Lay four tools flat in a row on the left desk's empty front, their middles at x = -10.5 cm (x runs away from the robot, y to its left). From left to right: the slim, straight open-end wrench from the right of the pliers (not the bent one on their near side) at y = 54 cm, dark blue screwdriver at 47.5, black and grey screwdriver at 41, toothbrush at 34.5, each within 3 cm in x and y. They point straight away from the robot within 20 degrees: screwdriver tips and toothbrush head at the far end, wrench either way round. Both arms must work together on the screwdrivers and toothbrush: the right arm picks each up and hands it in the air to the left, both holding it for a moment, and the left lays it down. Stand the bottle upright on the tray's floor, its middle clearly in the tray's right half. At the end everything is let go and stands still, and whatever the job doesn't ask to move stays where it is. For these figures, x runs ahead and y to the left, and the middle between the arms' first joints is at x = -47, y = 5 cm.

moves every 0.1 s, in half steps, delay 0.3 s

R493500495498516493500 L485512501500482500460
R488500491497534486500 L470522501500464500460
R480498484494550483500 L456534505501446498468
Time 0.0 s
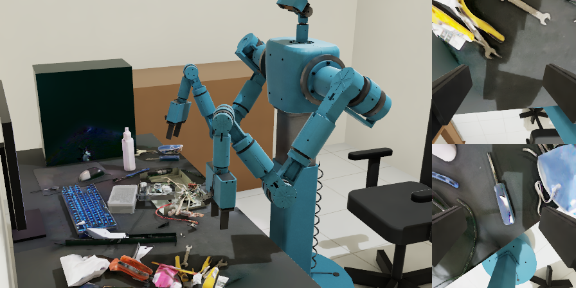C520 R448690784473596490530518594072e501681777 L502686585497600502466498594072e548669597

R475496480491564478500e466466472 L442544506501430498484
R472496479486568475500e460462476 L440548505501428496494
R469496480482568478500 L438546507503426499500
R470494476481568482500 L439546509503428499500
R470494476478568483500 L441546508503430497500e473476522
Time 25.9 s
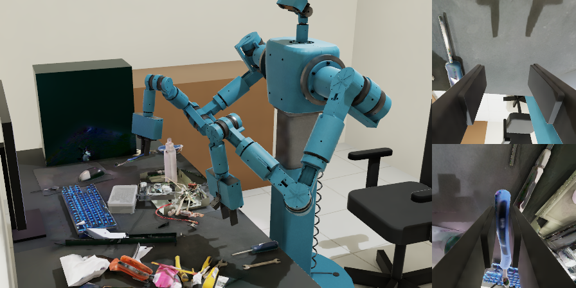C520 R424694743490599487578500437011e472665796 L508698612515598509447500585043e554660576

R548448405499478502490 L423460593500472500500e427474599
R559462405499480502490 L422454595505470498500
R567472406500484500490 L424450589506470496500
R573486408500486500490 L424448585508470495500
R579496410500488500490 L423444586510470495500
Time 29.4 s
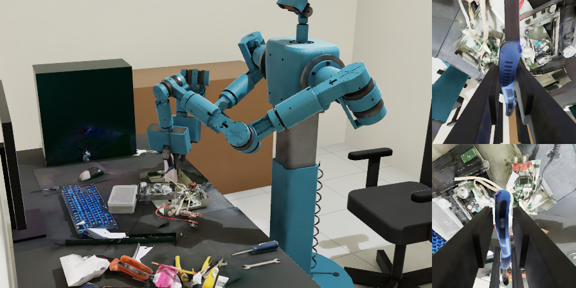C520 R465679687494598484594500467025e483650756 L461679673509596526406500533015e517632622

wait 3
R503476516 L497502473
R505452532500502500500 L492504446500504500490
R466476551505522498500 L528512430500520500490
R426506566511538493500e457484535 L565522422500534500490
R409530566514544492500e454484543 L584532425498538499490e538548416
R402546564514546492500 L592532430498540499490e543546418
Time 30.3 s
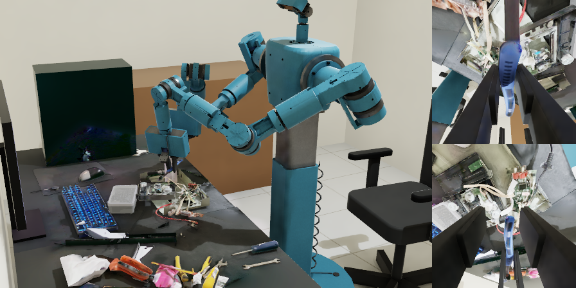C520 R464674692494599485593500463032e481648757 L462680665510596526407499538015e518633617

R406552563512544490500 L594534431500542500490
R407554566512544490500 L594536431500540500490
R415552573511538489500 L594540432500538500490
R419554581508534490500 L594544432499536497490
R439554590505522493500 L591546434498536499490
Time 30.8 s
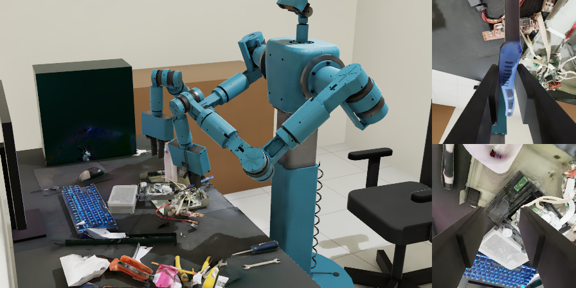C520 R440684709500600499570499429032e472646767 L485687646518596520428499570015e529645597

R459554598503510497500 L589550433500534500490e571552452
R478556564 L577560441501528498490e571554465
R495556530 L564568455501522498490
R500530511 L538566472498512499490
R500506504 L518564485498504499490
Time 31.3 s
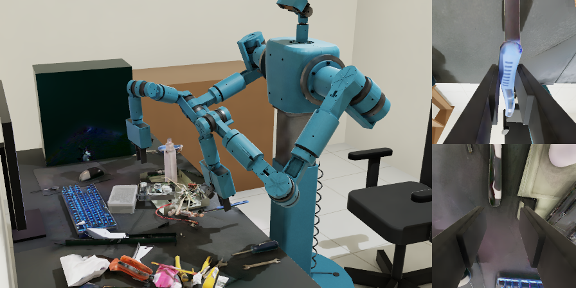C520 R422698731506600503553500415032e466648779 L509700628525596512457500590015e546657582

L508546495
L504530500e513526516
L502514501e507520515
L500504504
hold
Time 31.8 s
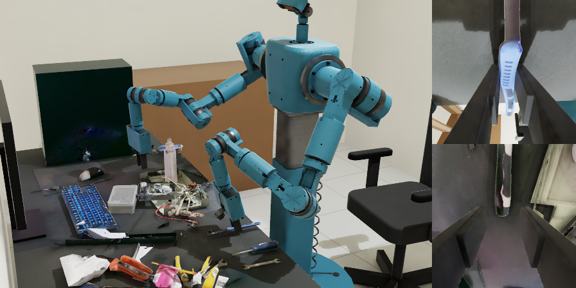C520 R422704734506600504553500415032e467652782 L516715622526596509465500594015e557665578

hold
R499522502500506500507 L500500500500500500520
R499542504498512499507 L500500500500500500520
R502548505501506498500 L500500500500502500513
R503548503
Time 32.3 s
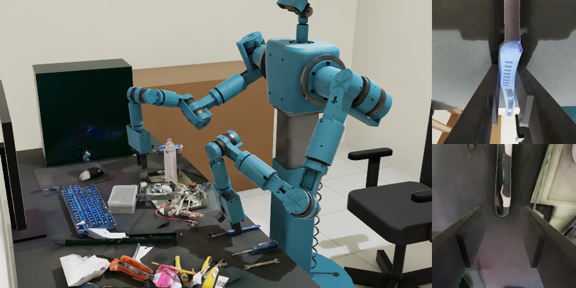C520 R422704734506600503552500415034e467652782 L517716622526596509465501594018e557667579

R504536501 L494474498
R504524501 L487448495
R502510501500502500461 L481444493e474482505
R502502501500502500461 L483448494e476484506
R500500500500500500474 L491472501
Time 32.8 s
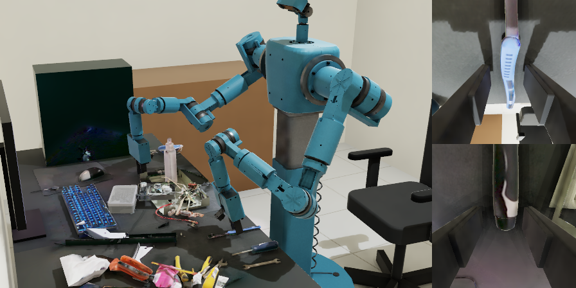C520 R422715735506600503548500412039e469656783 L516713622527596509466501594033e556665579

R500500500500500500481 L497494501
R500500500500500500481 L500500500
R500500500500500500481
hold
hold
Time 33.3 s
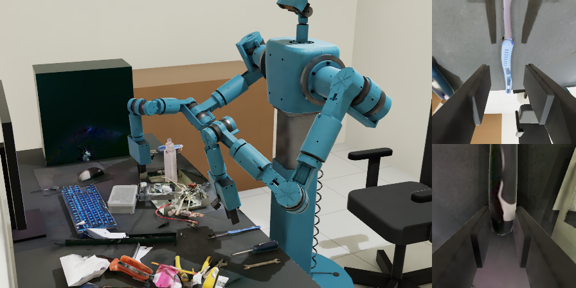C520 R422716735506600503548500412020e469656783 L513704621526596509465501594033e552662580

R500472500
R500444500
R500422494500478500490
R500408487500456500490
R499436480499440502490
R503470475500428500490
R505480476501426498490
R505478476502424501490e502486477
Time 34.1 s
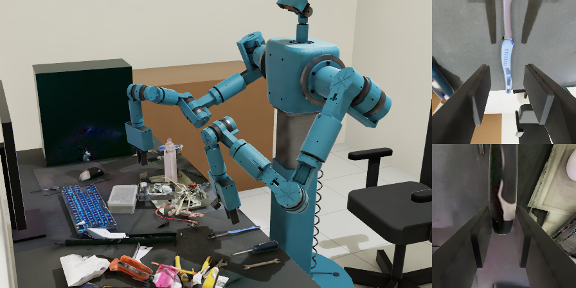C520 R423699733506600505567500426020e466650781 L513704621526596509465501594033e552662580

R505478476502424501490e505490476
R508482473500426500490
R505480476502426501490
R505480476502426501490
R505480474501426503490
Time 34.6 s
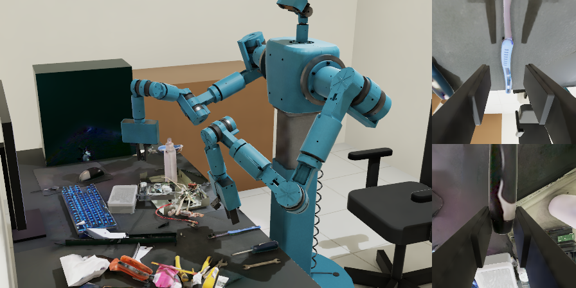C520 R424694727501600508600500491020e465644776 L513704621526596509465501594033e552662580

R509480476501424503490
R517480472502424501490e507500486 L477488511498490506500
R522482470502426501490e511504483 L451476522496482509500
R534484461499426502490 L427460541496476511500
R538484461499426502490 L409448554495470513500
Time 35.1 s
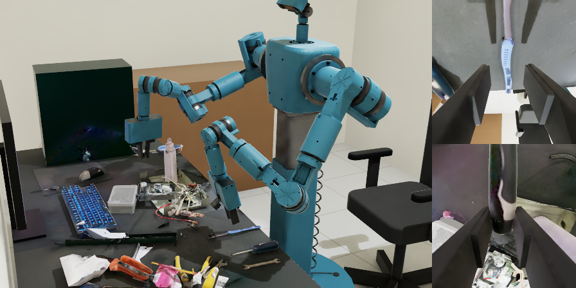C520 R426688720494599508579500562020e464641775 L512704621525596509464501593033e550661581

R546486457501424503490 L405444565496472509512
R554486454501424503490e516508480 L408444570499474504512
R563486451499426502490e521512474 L413442574503474499500
R573488446500424500490 L415440579506476496500
R576488445499424502490 L419442581508478495500
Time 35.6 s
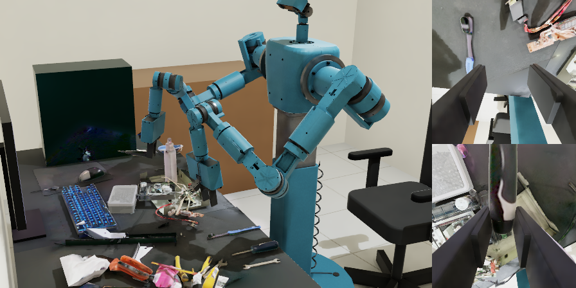C520 R436683709488599502516500599020e466641772 L491692634515598509442501581043e536653594

R578488446499426502490 L420442583510478491500
R578490446499426502490 L422442582510478491500
R576490445499428502490e527502463 L425442581509478493500
R558490460499446502490e525504469 L443454562508484495500
R544492467498462499490 L460464545506490496500
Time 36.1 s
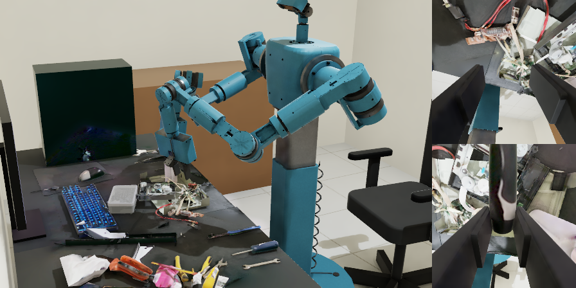C520 R457680695490599493445500583020e470641766 L468678655517597519424500565045e519633614

R520498486500482500490 L481482523503494497500
R505498498 L496492505e497484497
hold
hold
hold
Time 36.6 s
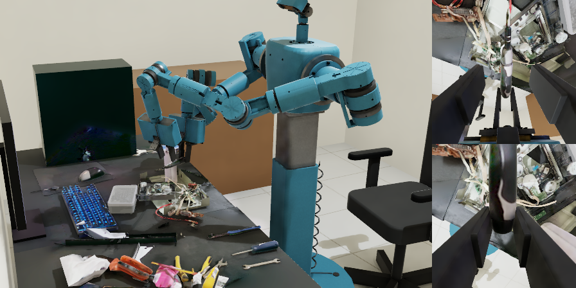C520 R469679686493599488417501556020e474641760 L457669668518594528417500556045e513613628

hold
hold
hold
L507520509
L512540519497500501500
